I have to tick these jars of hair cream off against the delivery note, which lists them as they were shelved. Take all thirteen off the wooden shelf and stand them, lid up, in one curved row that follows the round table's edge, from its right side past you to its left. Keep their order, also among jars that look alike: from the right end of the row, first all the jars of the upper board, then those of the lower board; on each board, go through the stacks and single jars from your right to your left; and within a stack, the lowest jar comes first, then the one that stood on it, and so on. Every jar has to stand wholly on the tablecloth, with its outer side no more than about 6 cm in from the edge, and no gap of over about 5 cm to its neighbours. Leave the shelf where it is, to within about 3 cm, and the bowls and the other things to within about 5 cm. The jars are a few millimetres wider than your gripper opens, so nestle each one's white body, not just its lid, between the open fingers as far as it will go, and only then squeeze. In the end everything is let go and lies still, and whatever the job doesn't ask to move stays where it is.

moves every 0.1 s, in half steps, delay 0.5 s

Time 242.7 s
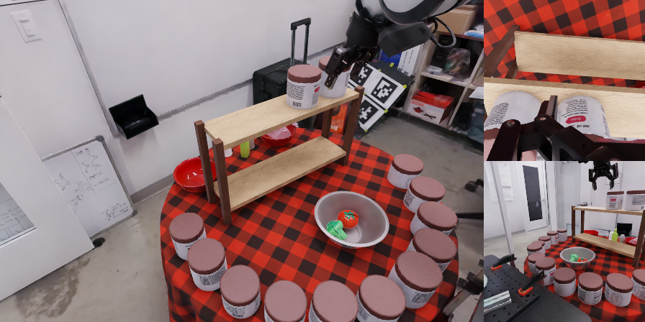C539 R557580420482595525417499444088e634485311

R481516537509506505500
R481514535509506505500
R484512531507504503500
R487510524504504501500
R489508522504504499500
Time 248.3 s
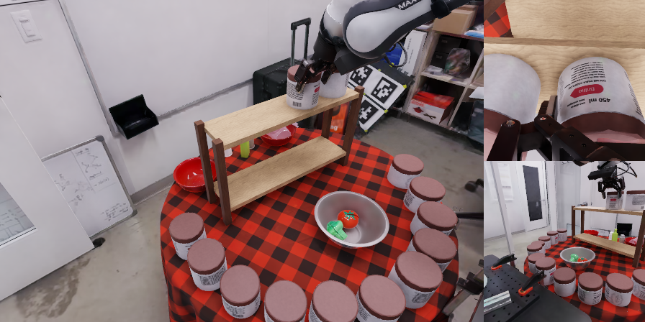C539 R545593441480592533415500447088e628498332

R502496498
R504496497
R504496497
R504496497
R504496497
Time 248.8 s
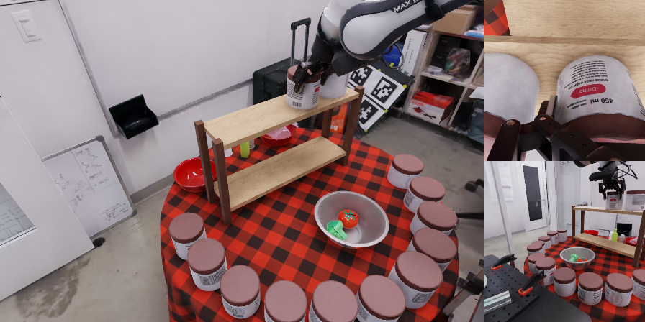C539 R544594442480592533415500448088e628499333

R504496497
R504496497
R504496497
R504498497
R504498497
R504498497
R504500497
R504500497
R503502495
R501502496
R502502498500500500460
R502502498500500500460
R500502500500500500460
R500502500500500500460
R502486498500500500460
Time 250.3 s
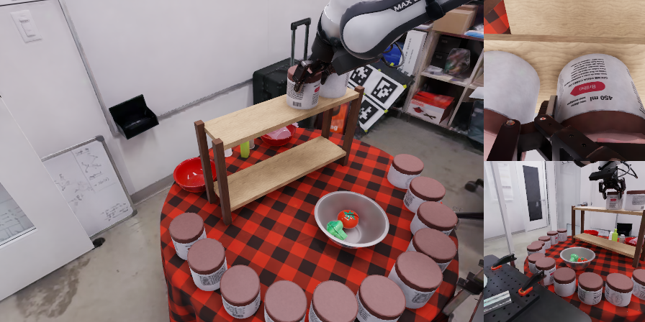C539 R544593442480592533415500448087e628499333

R503468495
R515460478
R523454460
R532456439
R537460420
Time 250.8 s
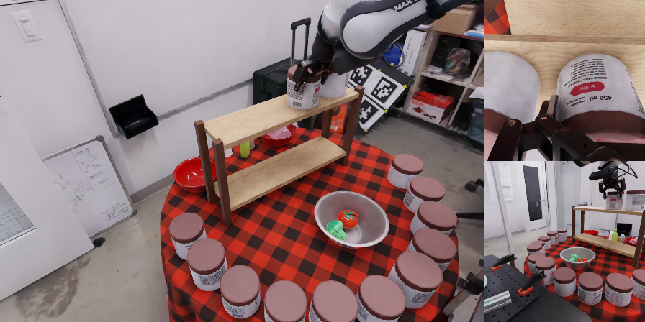C539 R544593442480592533415500448086e628499332

R540466413503498506490
R546470413503498508490
R550474414505496507490
R553474418507496507490
R536472442507496505490
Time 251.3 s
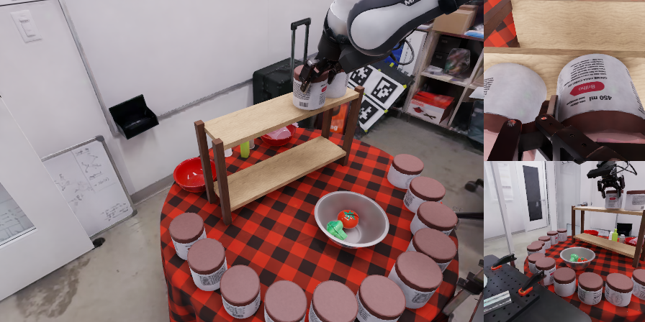C539 R549591436483593532414502449086e630494326

R545480461509496505490
R553488478509496507490
R557494490509496507490
R564504511509498507490
R561508530509498507490
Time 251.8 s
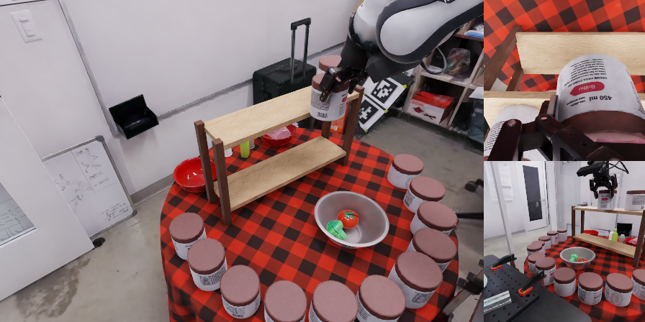C539 R561592419483594530413501450086e634486313

R559512546509498507490
R536500543509498507490
R532504552509498507490
R529510561509498509490
R536520570509498509490
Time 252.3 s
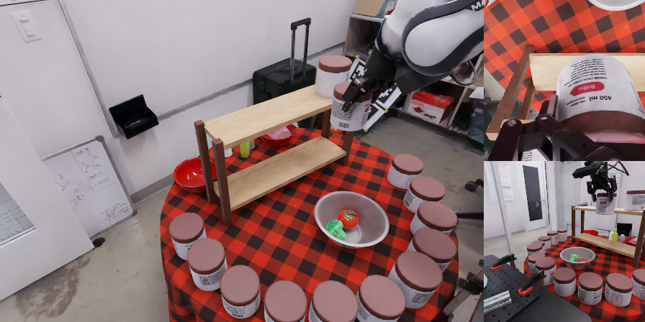C539 R573597416484594530413501451086e635483307

R525514563509496509490
R530518568509496507490
R530520572509496507490
R536524582509496507490
R523512576509496505490
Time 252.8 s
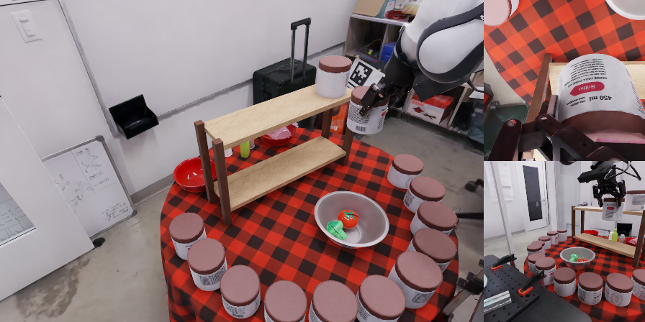C539 R585602420485594531411501454086e638484309

R524516583511496505490e510530559
R527520589511496505490
R532526594511496505490
R516518583511496505490
R516522587511496505490
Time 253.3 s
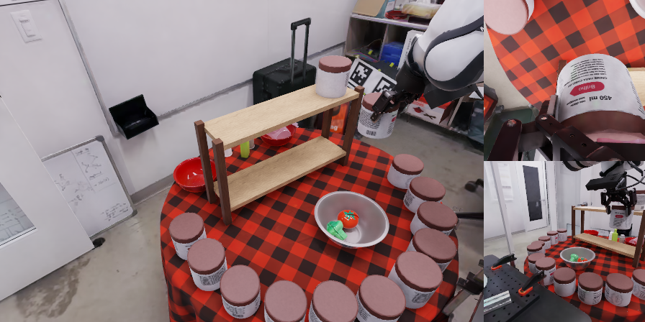C539 R597610426485594530410500456086e641487317

R519526592511496505490
R526532599511496505490
R519522590511496505490
R521528594511496505490
R524532598511498505490
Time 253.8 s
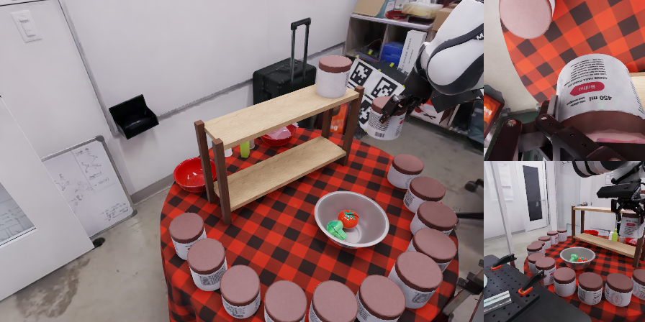C539 R606617433485594531409500458086e644491325

R529538605510498503490
R519526592510496503490
R519536592512496502490
R519544590513496504490
R521552592512498502490
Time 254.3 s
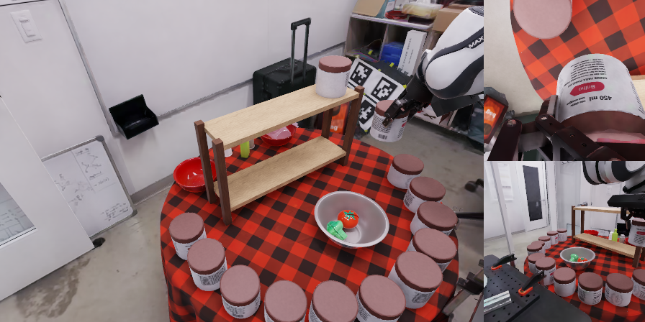C539 R612624441485594531409499459086e646497332

R522568586510498503490
R519578578510496503490
R512576571510496503490
R504580558512496502490
R501584548512496502490
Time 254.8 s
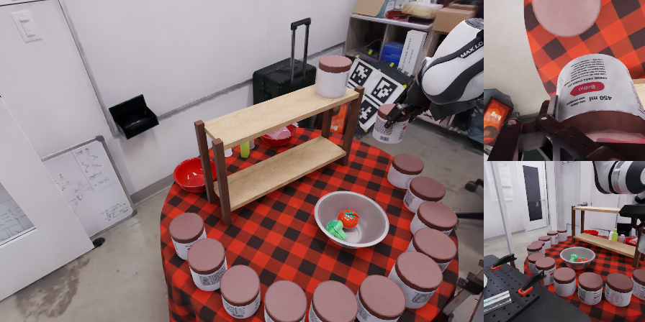C539 R620634450486594531408499461086e649506341

R496574543512494502490
R493570537510494501490
R493564533510494501490
R493554535510494501490
R491542536510494501490
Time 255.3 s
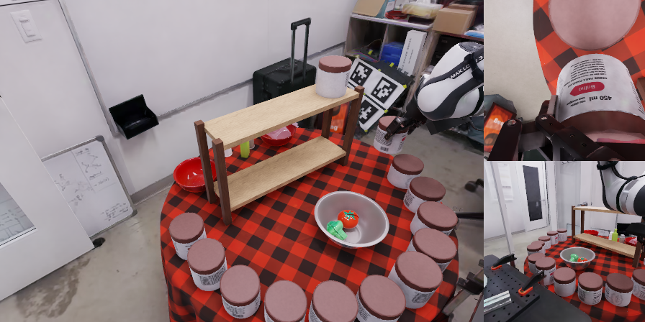C539 R624649453486594532407499462086e651515349

R491532538512494500490
R491524538512494500490
R491520538512494498490
R491512538510494499490
R491512536510494499490
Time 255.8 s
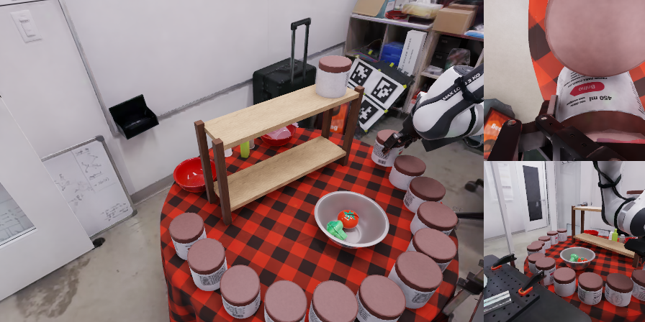C539 R625661452485594531407498462086e651524353

R489512536510496501490
R491514536512496500490
R491512536512496500490
R491508536512494500490
R489504534510494499490
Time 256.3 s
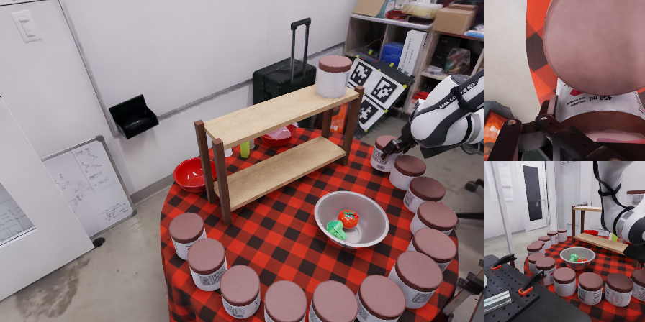C539 R625666452485594531408498462086e651527355

R489504534510494499490
R488504532508494499490
R488504532508496501490
R490504528508496501490
R493502521506498501490
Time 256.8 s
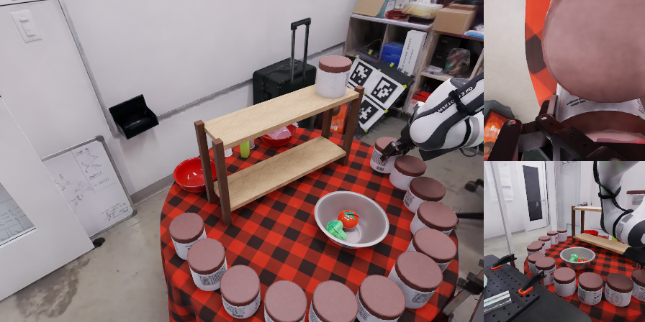C539 R625667453485593532408498462086e651529356

R496502513
R499500504
hold
R501500496
R501500496
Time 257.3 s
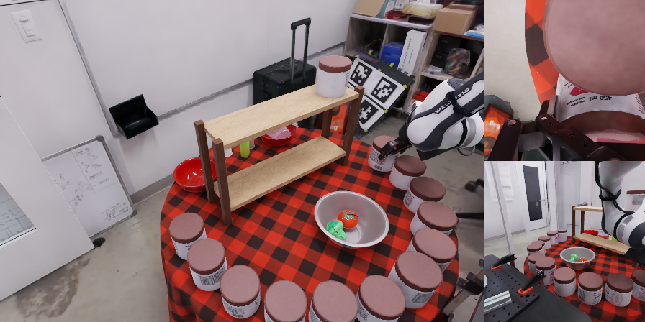C539 R624668456485592535408500460086e651531357

R501500496
R501500496
R501500496
R501500496
R501500496
R501500496
R501500496
R501500496
R501500496
R501500496
R499500496
R499500496
R499500496
R499500496
R499500496500500500514
R499500494
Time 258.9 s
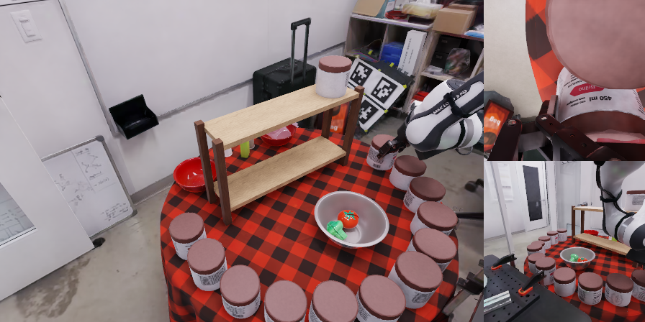C539 R624668457484592536408500460086e651532357

R499500494
R499500494
R501500496
R501498496
R506486485
R512474474
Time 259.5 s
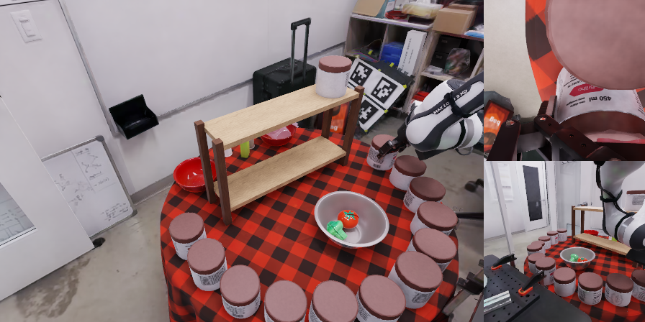C539 R624668457484592536408500460088e651532357

R519444461
R523418450
R520386445
R516364441
R492354441
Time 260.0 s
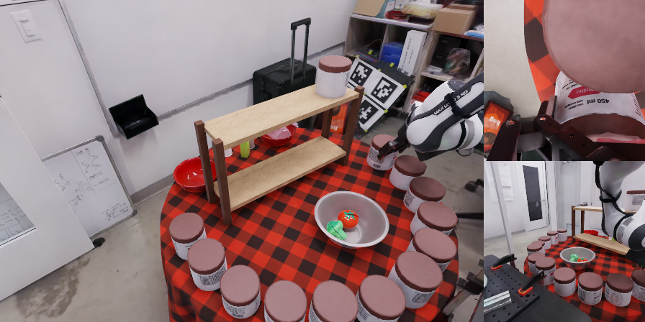C539 R624667456484592536408500460088e652529356

R471354439495498497500
R445362441493500497500
R428368448492502497500
R419372453492504499500
R415376458494506499500
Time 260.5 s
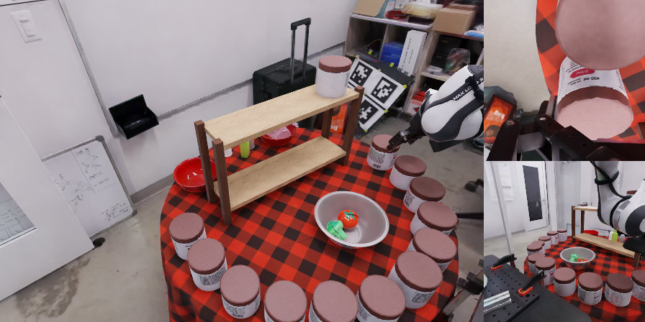C539 R627649450483591538408500461088e653516348

R414376462494508499500
R414378464494508499500
R414376466494508501500
R412376466494508501500
R413376468496508501500
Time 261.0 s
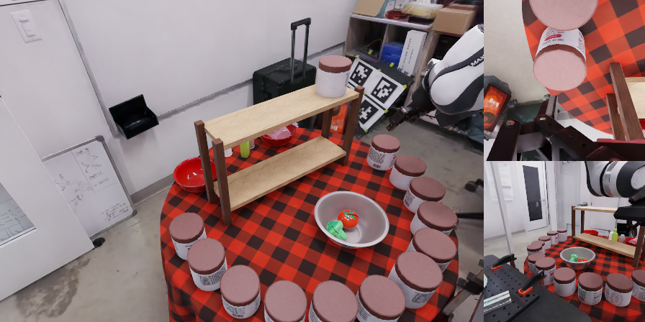C539 R614625443483591537410501457088e649499334

R413376468496508503500
R410376474496508503500
R406376481494508503500
R415402500494508503500
R427428514495508505500
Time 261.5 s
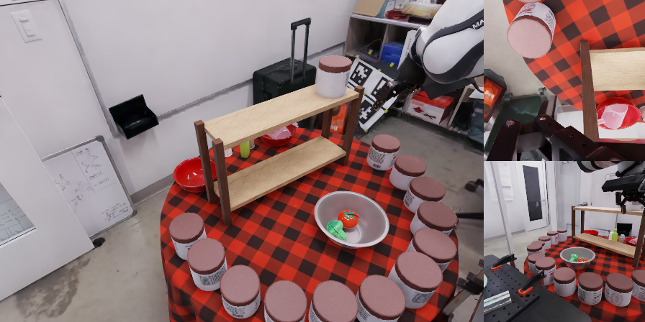C539 R596601437484592537410502457088e641488319

R443456524495508505500
R461476526495508505500
R468492533494506503500
R473502536494506503500
R473508540496506503500
